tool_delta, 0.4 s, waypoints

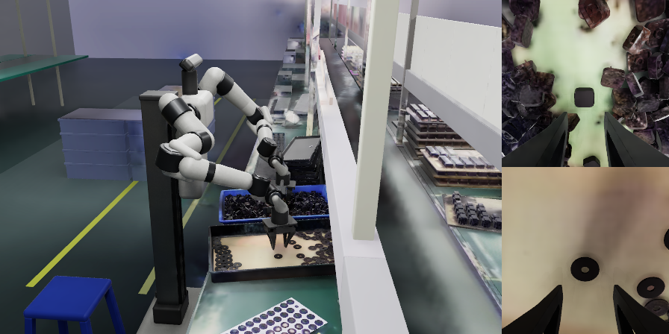R 95 781 1375, 0 100 0, 95 0 32, 42. L 126 785 1716, 0 100 0, -99 0 14, 31. Camera 824, 0 34 94, 100 0 0

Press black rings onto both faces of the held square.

R498499512501500500501 L499500510501500501501
